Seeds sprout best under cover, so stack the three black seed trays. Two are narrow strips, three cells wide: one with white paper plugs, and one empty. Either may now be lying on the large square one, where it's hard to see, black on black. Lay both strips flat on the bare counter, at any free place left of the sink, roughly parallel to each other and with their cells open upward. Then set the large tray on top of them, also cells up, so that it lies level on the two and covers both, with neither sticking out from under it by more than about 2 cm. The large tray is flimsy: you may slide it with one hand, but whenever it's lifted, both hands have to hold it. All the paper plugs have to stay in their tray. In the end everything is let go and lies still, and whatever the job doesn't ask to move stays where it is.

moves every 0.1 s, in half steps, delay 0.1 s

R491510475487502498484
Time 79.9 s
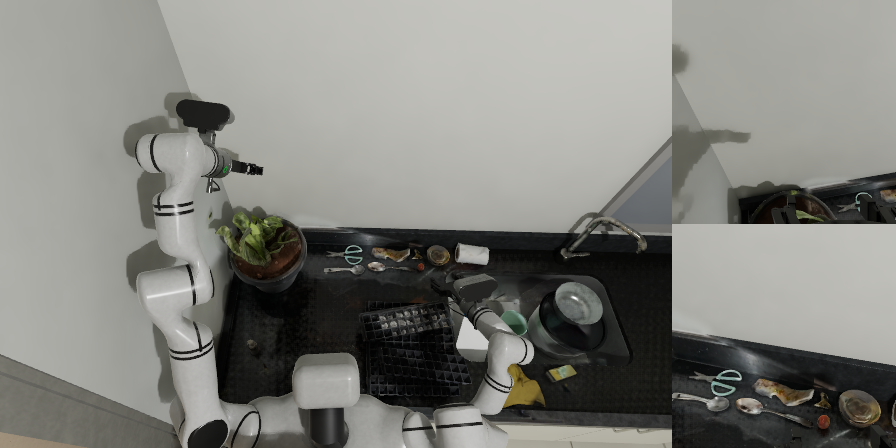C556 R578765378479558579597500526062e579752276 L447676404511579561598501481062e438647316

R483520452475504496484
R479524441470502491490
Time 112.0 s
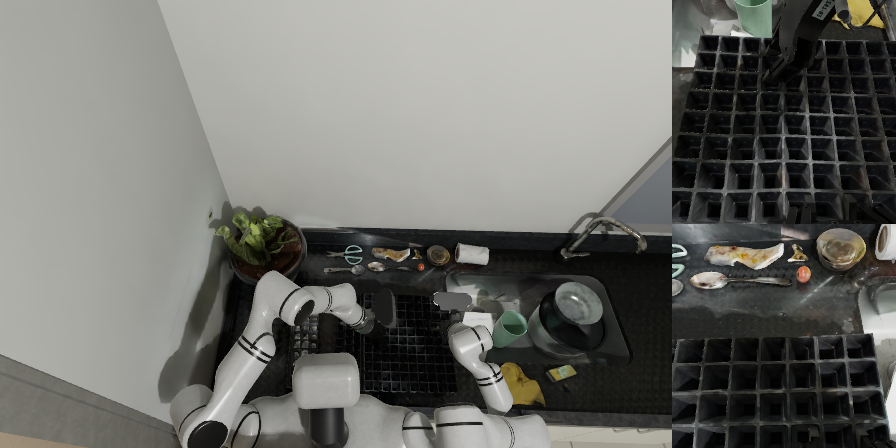C556 R573798354500591542600501497033e594743274 L533797341544590500497502400031e475677323

R443498508 L443498508498498502490
R435498510 L432500508
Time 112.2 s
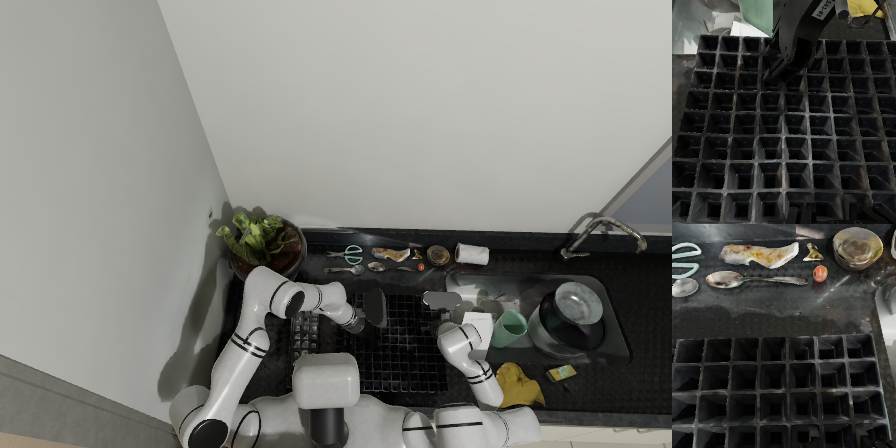C556 R568798355500591542600501497033e591745277 L528797342544590500498501400031e470675325

R437498509 L434502508498498502490
R435498510500496500490 L434500508499498504490
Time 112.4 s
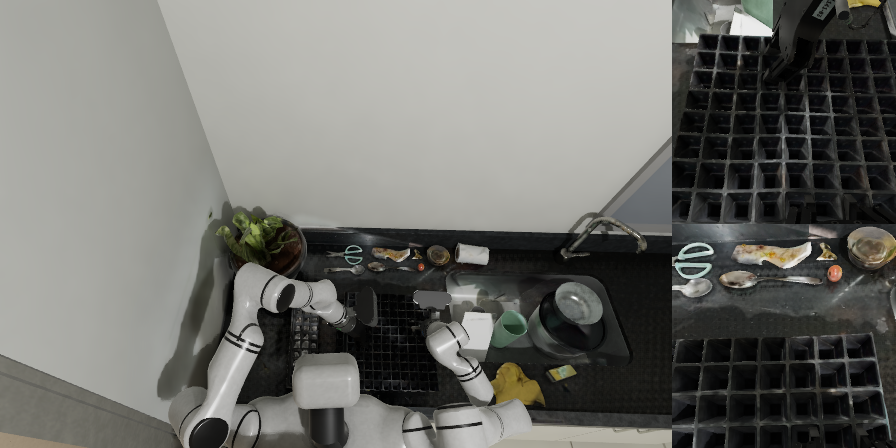C556 R561798355500591542600501497033e588746281 L521797342543590499498500400031e466674327

R431498510 L428502509
R437498509 L436502507
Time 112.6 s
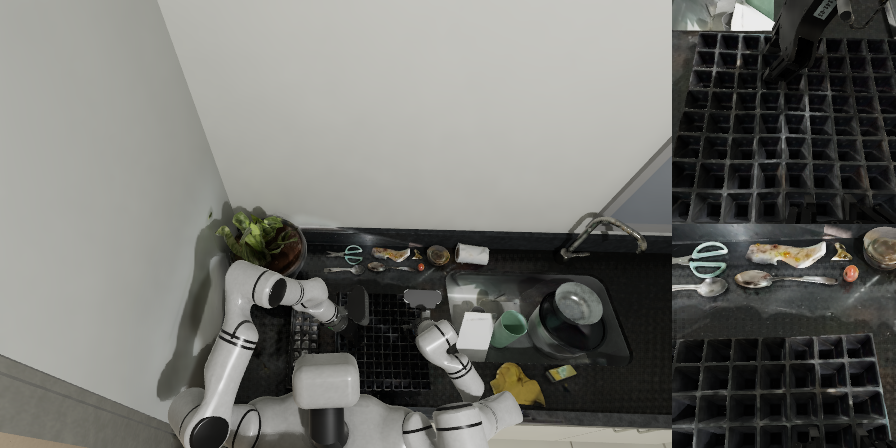C556 R555798356500591542600501498033e584748285 L515797343542591499498500400031e461673329

R436498507 L434502508501498504490
R430498508500498498490 L428502509
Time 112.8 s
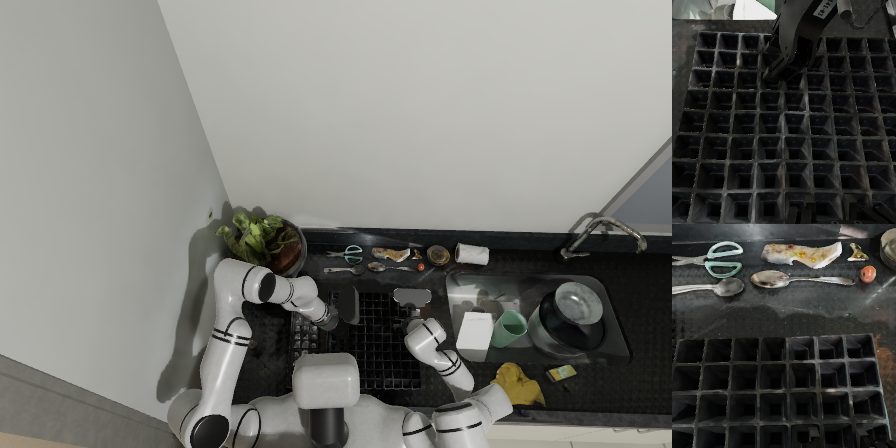C556 R549798357500591542600501498033e580749288 L509798344541591500498500400031e456672330

R435498510e473492552 L432504508
R433498510e477486553 L432502508498498502490
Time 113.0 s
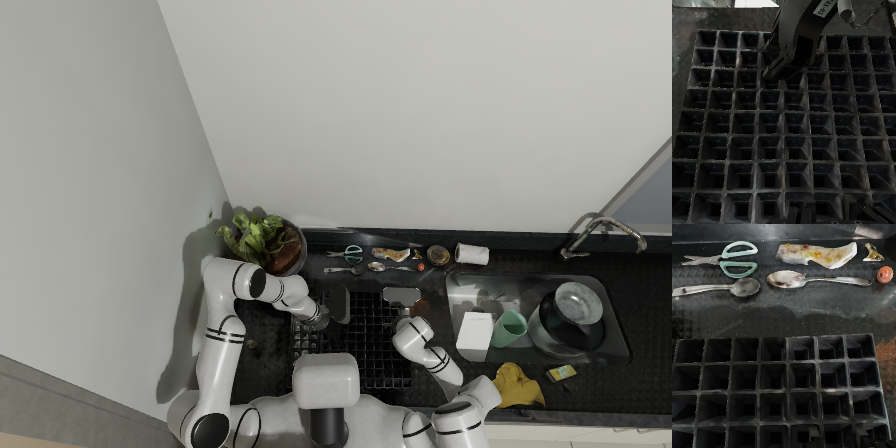C556 R542799357500591541600501498033e576748293 L502798344540591500498501400031e452672331

R431498510 L428502509499498504490
R439498509 L436502507
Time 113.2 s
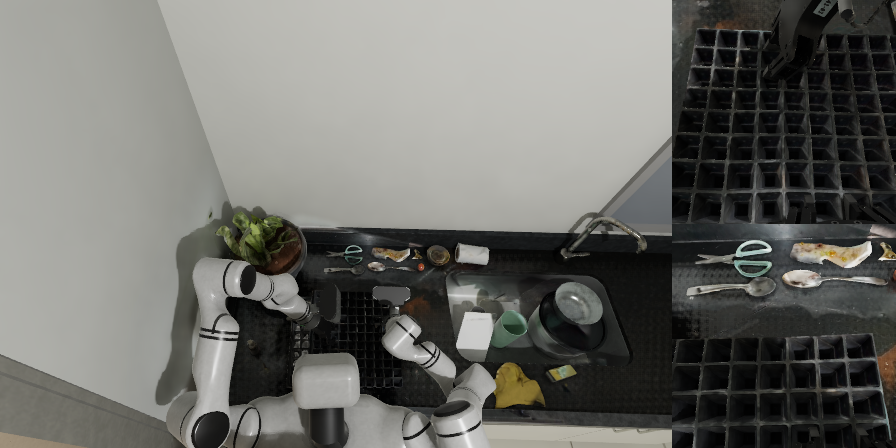C556 R535799358501591542600500498033e573748297 L495798345539592500499500400031e447671332

R444498506e473484541 L444502504
R450498505e480478544 L448502505500498502490
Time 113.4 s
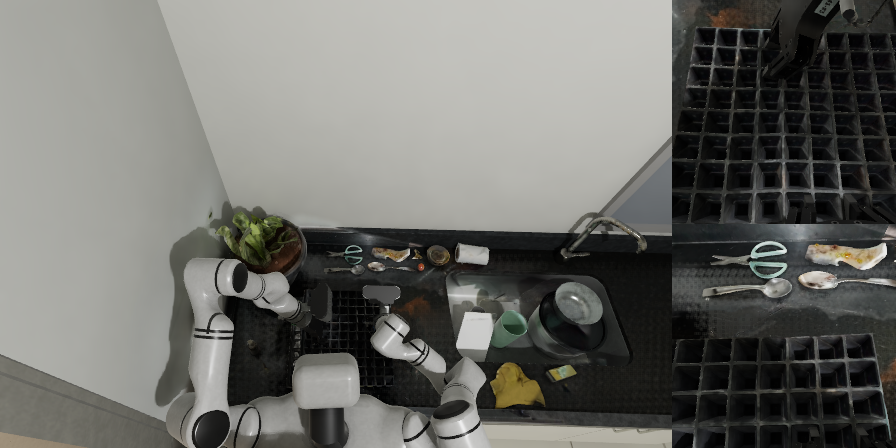C556 R530799358501591541600500498033e570746301 L490798345539592499498500400031e443671332

R459496509 L456502506
R467496508 L465502506
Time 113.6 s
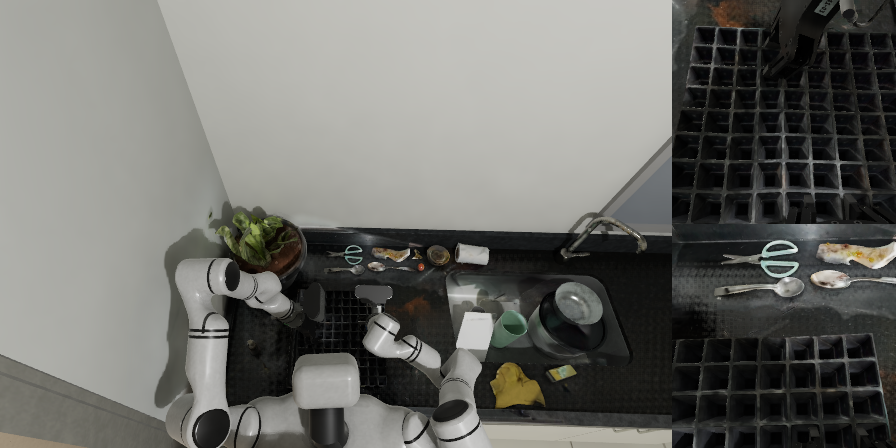C556 R526799359501591541600500499033e568745304 L486798346539592500499500400031e440671332

R472502503500498498490 L470506503500500502490
R476506502e499478529 L474510503
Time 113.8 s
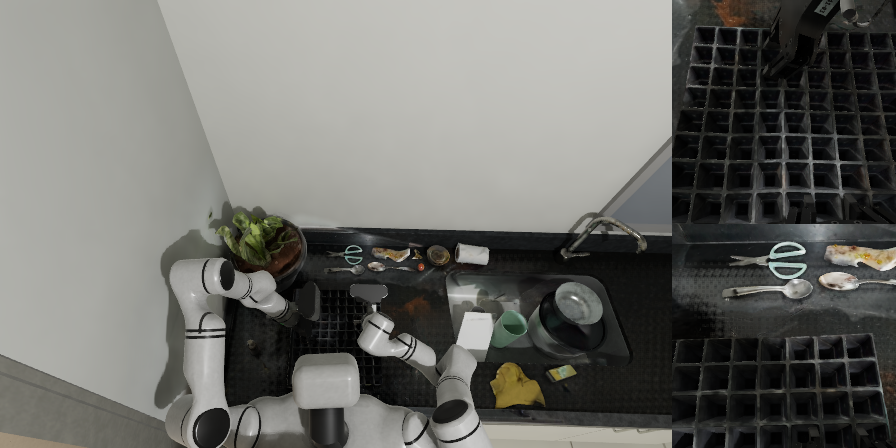C556 R523799359501591541600500499033e566744306 L483799346539592500499500400031e438671332

R482506501e508472531 L478510502
R489502506 L487506504500498502490
